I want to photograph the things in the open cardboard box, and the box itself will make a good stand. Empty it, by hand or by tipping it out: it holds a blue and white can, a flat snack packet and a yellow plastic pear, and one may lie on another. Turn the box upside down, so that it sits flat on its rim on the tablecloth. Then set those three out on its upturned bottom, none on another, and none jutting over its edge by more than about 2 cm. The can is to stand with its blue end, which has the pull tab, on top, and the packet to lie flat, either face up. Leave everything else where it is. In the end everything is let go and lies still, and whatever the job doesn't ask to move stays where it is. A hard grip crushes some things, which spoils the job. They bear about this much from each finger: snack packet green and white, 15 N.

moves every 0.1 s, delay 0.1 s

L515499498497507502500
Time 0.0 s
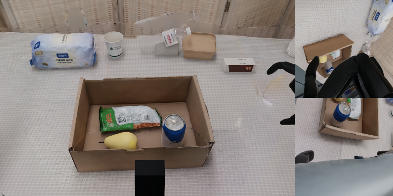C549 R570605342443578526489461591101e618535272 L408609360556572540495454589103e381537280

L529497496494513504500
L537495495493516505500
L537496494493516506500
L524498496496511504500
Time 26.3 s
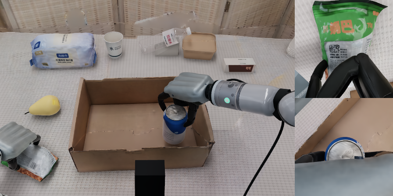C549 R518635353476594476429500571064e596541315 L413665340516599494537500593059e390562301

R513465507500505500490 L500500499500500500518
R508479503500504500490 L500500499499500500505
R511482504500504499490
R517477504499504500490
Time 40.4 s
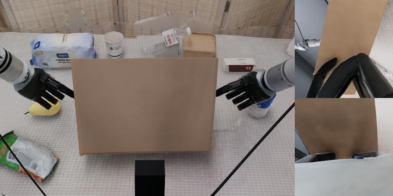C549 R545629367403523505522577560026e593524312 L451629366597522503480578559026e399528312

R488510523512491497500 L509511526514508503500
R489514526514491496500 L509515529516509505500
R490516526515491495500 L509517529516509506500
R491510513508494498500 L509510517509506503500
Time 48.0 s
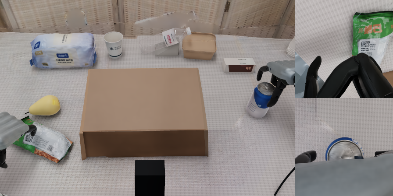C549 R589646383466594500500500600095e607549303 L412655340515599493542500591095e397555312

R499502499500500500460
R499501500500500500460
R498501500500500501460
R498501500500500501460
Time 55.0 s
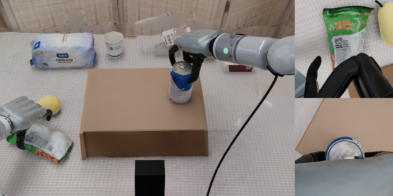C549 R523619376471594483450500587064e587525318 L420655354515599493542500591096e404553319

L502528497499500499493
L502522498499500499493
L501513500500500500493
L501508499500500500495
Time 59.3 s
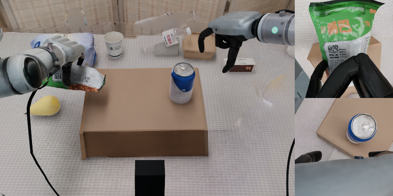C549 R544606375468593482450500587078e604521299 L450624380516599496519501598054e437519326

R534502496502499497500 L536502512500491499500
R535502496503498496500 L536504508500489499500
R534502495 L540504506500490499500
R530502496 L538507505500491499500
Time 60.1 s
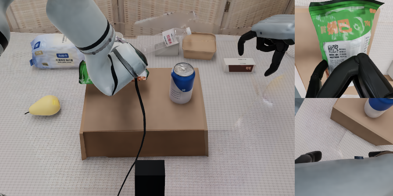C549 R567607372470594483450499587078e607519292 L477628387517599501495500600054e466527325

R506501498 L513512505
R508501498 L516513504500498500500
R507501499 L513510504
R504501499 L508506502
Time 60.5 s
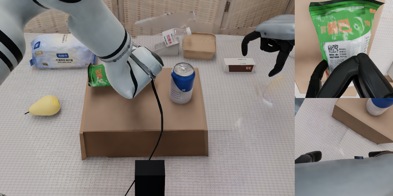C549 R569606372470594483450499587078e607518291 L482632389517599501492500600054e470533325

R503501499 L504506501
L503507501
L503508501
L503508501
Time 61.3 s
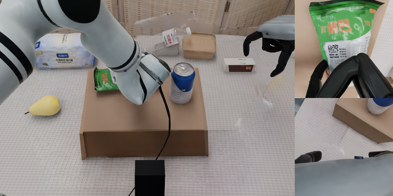C549 R570607372470594483450499587078e607518291 L485637390517599502492500600054e473539325

hold
hold
hold
hold
L500500500500500499533
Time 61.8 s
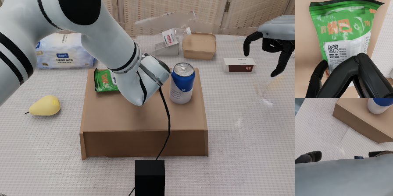C549 R570607372470594483450500587078e607518291 L485638390517599502492500600053e473539325

L500500500500500499533
L500500500500500500518
L500500500500500500505
hold
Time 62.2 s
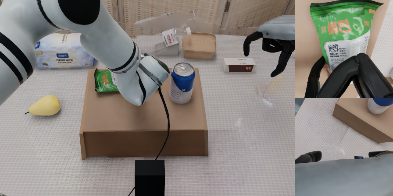C549 R570607372470594483450500587078e607518291 L485638390517598502492500600077e472539325

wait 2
L495485499499499500500
L489470499
L479469501499497501521
L471478499498496502521
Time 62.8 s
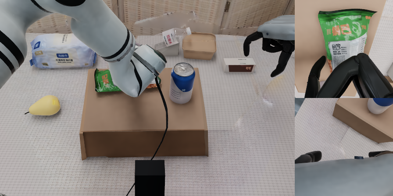C549 R570607372470594483450500587078e607518291 L481631390517599500491501600082e470533325

L478489498499497501512
L476494499499497501500
L469497498497496502500
L462496499497495502500
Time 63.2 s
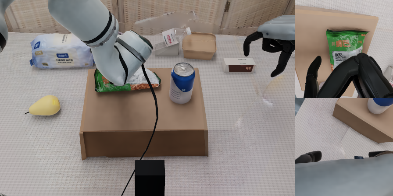C549 R570607372470594483450500587078e607518291 L472626389515599499486504599096e464527326

L463497499497495501500
L463498498497496502500
L463497498498496502500
L463501498497495502500
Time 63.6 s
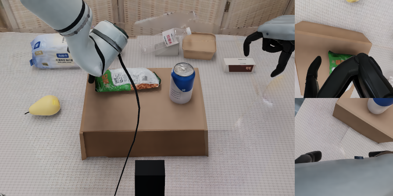C549 R570607372470594483450500587078e607518291 L457625388513599495480507598096e456523327

L463504498497495502500
L466506498497495502500
L468511498497496502500
L469517499497495501500
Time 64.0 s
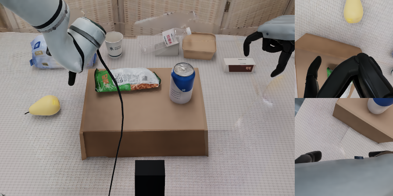C549 R570607372470594483450500587078e607518291 L443627386511599492473511596096e449523328

L470518499498495502500
L473522498497496502500
L475525498497496502500
L477525498497496502500
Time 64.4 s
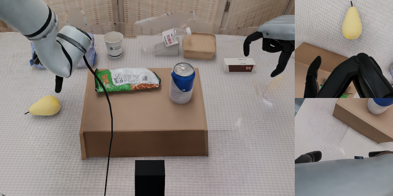C549 R570607372470594483450500587078e607518291 L432635386509599489467514593096e445529330

L485516499498498501500
L488513500499498501500
L488513500499498501500
L489513499
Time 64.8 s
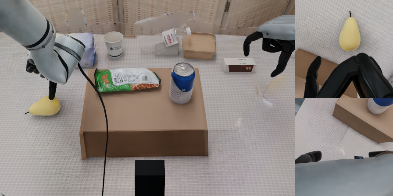C549 R570607372470594483450500587078e607518291 L425642385508599487463516592096e443535332

L491510499499498501500
L492508500
L494506500
L494505500499499501500
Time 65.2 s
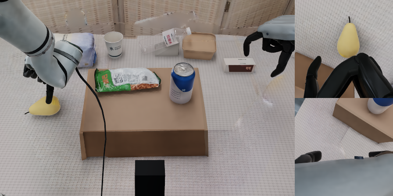C549 R570607372470594483450500587078e607518291 L422646385508599485461516591096e442538332

L495506500
L495507499
L494506499499499500500
L497503500
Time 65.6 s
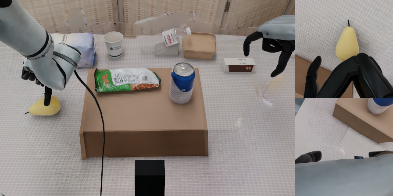C549 R570607372470594483450500587078e607518291 L420648385507599484460517590096e442540332

hold
hold
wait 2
L500512500
L500523499
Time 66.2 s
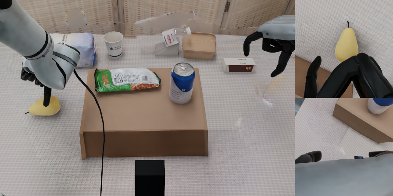C549 R570607372470594483450500587079e607518291 L420649385507598484459517590096e441542332

L501526497
L500522498
L500516499
L500512499
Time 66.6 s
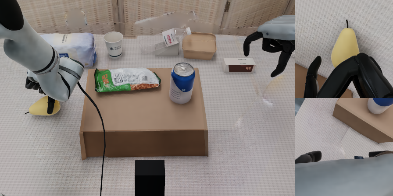C549 R570607372470594483450500587079e607518291 L420658384508598484459518590096e442550333

L500507500
L499505500
L499502500500500500460
L499501500500500500460
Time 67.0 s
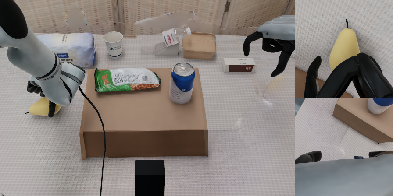C549 R570607372470594483450500587079e607518291 L420661384507598484459518590087e442553332

L500500501500500500460
L500500501500500500460
L500500500500500500460
L499500500500500501460
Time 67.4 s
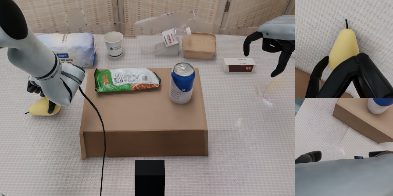C549 R570607372470594483450500587079e607518291 L420661384508598484460518590062e442553332

L500493500
L500485500
L500472502
L500464502
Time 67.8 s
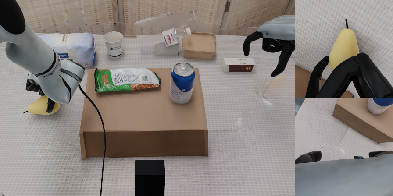C549 R570607372470594483450500587079e607518291 L420658383507598483459518590062e442550332

L500475502
L500491502
hold
hold
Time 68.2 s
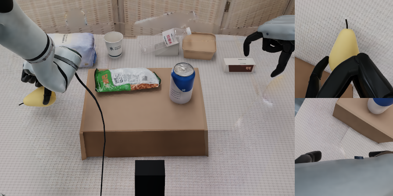C549 R570607372470594483450500587079e607518291 L420650384507598484459517590062e442542332

hold
L518487494
L535474488
L545467488
L543467487
L542467487
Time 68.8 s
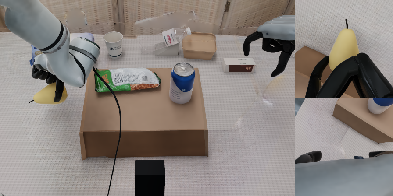C549 R570607372470594483450500587079e607518291 L433641379507598483459518590062e447535331

L542467487
L538473488
L534480489
L530484490
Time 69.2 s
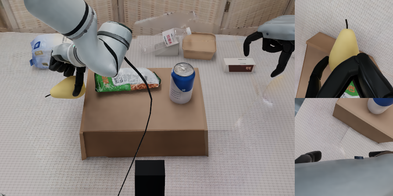C549 R570607372470594483450500587079e607518291 L449629374507598484459518590062e456527328

L531488490
L534492489
L532495489
L532499489
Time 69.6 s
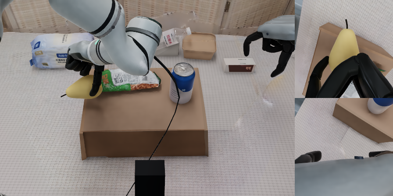C549 R570607372470594483450500587079e607518291 L462625370507598484459518590062e464527326

L532503489
L531505490
L517502494
L512504496
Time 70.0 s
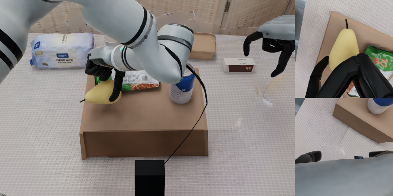C549 R570607372470594483450500587079e607518291 L474626367507598484460518590062e472531324

L512506496
L515508494
L511505496
L506503498
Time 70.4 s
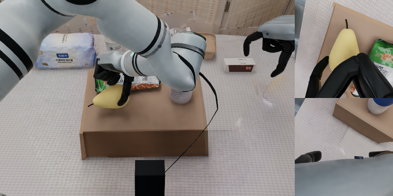C549 R570607372470594483450500587079e607518291 L479629365507598484459518590062e476534322

L503504499
L503505499
L503506499
L503506500
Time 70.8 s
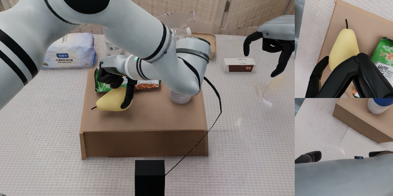C549 R570607372470594483450500587079e607518291 L480631364507598483459518590062e477536322

L502504500
L501504500
L501504501
L501502501
